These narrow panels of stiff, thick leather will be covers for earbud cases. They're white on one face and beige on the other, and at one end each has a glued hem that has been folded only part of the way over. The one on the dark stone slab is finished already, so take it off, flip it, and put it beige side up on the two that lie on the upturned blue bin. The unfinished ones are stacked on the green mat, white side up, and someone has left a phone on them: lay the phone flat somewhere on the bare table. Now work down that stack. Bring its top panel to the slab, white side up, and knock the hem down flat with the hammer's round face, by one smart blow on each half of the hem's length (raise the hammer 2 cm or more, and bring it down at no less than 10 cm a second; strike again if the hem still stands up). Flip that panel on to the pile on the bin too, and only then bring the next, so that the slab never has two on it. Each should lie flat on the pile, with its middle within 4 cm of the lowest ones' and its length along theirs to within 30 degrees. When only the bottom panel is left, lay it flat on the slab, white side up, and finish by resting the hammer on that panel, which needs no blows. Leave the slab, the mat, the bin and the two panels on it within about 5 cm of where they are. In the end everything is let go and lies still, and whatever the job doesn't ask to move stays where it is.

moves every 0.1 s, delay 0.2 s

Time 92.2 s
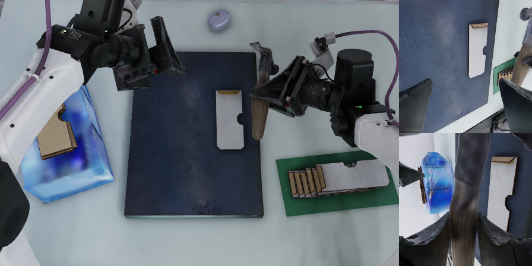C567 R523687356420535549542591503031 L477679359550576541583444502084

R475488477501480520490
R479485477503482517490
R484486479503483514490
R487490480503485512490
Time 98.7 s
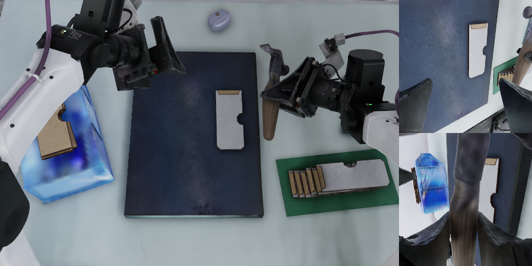C567 R530691357425543550550586501031 L477679359550576541583444502084

R525506505501499469490
R522507504500497469490
R521510504498495470490
R522517504496494470490
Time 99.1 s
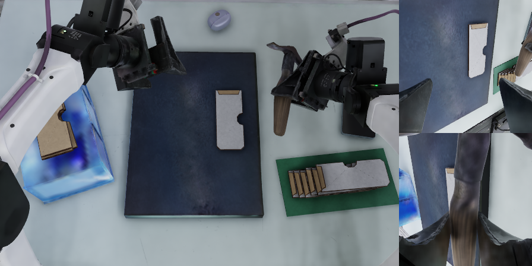C567 R538693361443563553573569498031 L477679359550576541583444502084

R523524502493493470490
R524525500491493469490
R523522499491491470490
R523519500492490470490
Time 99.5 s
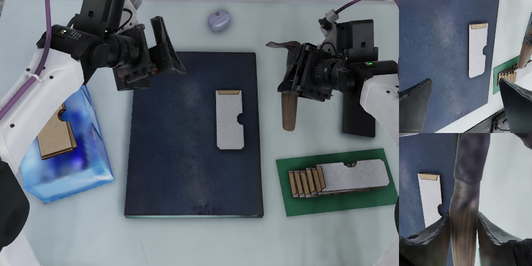C567 R542697364460577549589546500031 L477679359550576541583444502084

R523518500491489471490
R524518499490489471490
R522520498490490475490
R521522495491491478490
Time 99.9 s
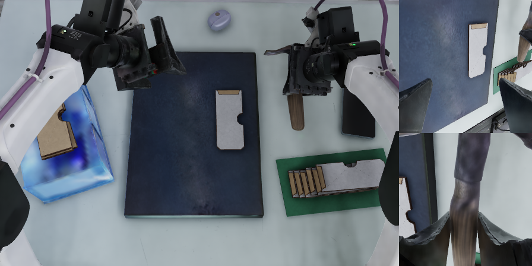C567 R546703367478589540597522505031 L477679359550576541583444502084

R517516492493493485490
R513514493495495490490
R509511495497497494490
R507510497499498496490
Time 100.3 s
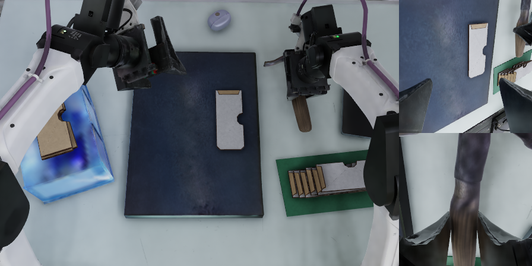C567 R550710367491594531599506512031 L477679359550576541583444502084

R506512497499499497490
R505513497499499497490
R505514495498499497490
R505516494498499497490
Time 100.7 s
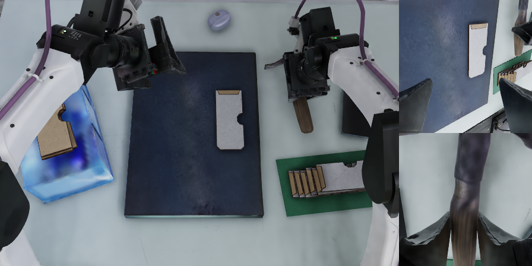C567 R551712367492595531599504513031 L477679359550576541583444502084

R505516493498499497490
R505514493498499497490
R504511494498499498490
R504508495498499498490
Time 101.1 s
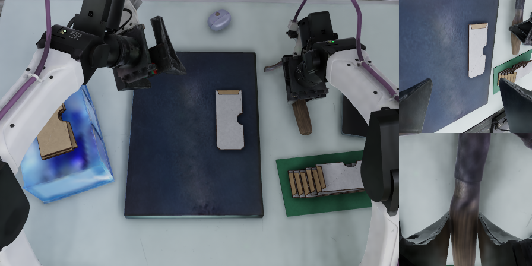C567 R551715367493595531599503513031 L477679359550576541583444502084

R504506494498499498490
R504506493498499498490
R504506493498499498490
R504505493498499498490
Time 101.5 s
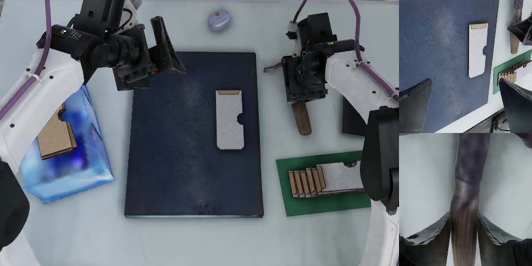C567 R551716368493595532599503513031 L477679359550576541583444502084

R504504493498499498490
R503501496
R503500497
R502499498
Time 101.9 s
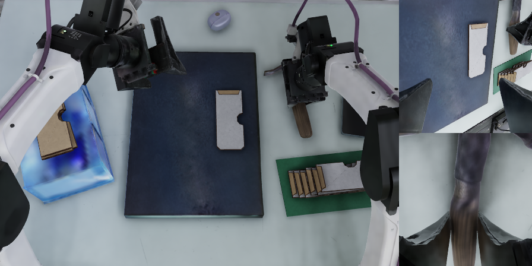C567 R551718367493595530599502514031 L477679359550576541583444502084

R502500498
R502499498
R502500498
R502500498
R502500498
R502500498
R502500498
R502500498
R502500498
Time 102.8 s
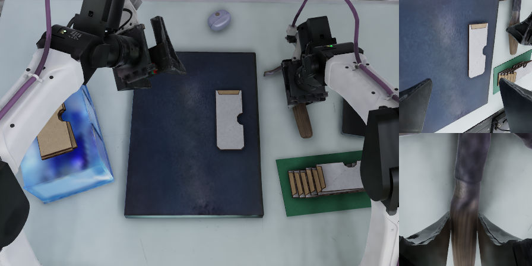C567 R551718366493595531599502515031 L477679359550576541583444502084

R501500498499501499534
R501500498499500499534
R500500498499500500529
R498500498
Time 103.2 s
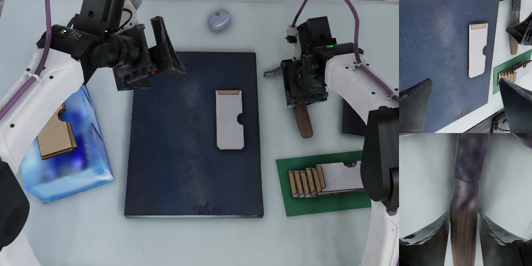C567 R552718366495595531599501514049 L477679359550576541583444502084

R497494498
R497488498
R496475498
R494462500
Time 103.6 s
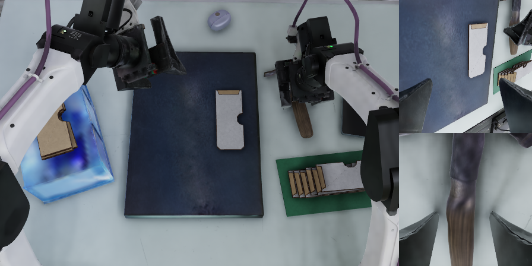C567 R553718366496595531599500514064 L477679359550576541583444502084

R481455503501501502519
R469454504502503502519
R456465499501504502513
R449479494499506502500
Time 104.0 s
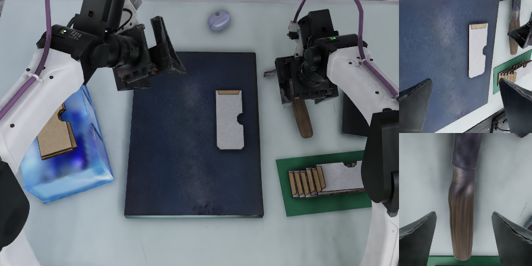C567 R552712366496596528599500514076 L477679359550576541583444502084

R451489492498507502500
R454494494498509502500
R455500497497510501500
R456506497496510500500
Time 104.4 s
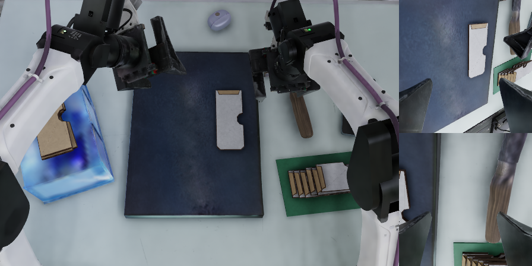C567 R537703364496595530599500514083 L477679359550576541583444502084

R455510496495510500500
R457511493495510500500
R462509494496510500500
R470513496496509500500
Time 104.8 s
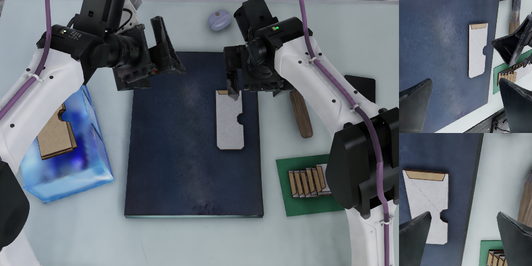C567 R523702364497596529600501510083 L477679359550576541583444502084

R477516497497508500500
R484518498497507499500
R491520499497506499500
R493519501498505500500
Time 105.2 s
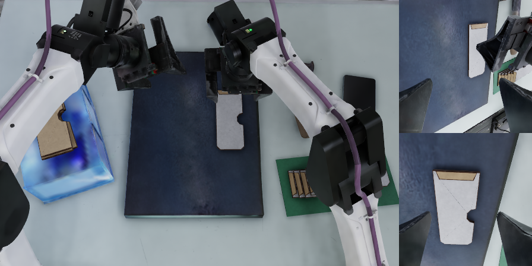C567 R514704362498596527600501505083 L477679359550576541583444502084

R495518502499504500500
R495518503500503500500
R496520502
R496523502
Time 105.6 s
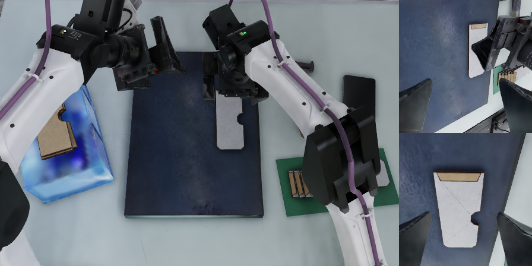C567 R513706362499597526600500503083 L477679359550576541583444502084

R495521502
R495518503
R495517503
R495516502
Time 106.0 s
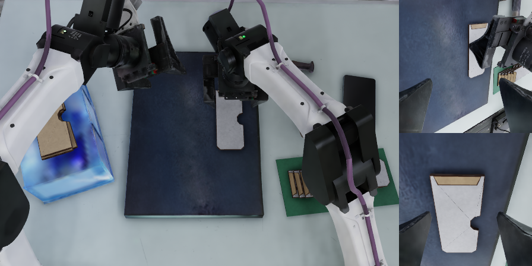C567 R513709362500597526600500502083 L477679359550576541583444502084

R495514502
R496514501
R496514501
R496514500
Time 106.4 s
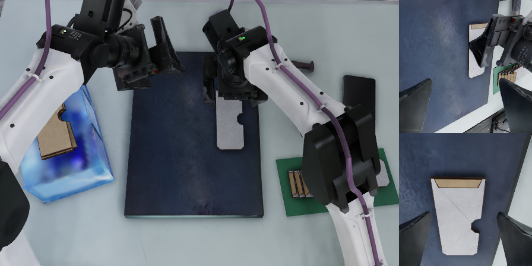C567 R513709362499596527600500502083 L477679359550576541583444502084

R496513500
R497509500
R498504500
R499502500
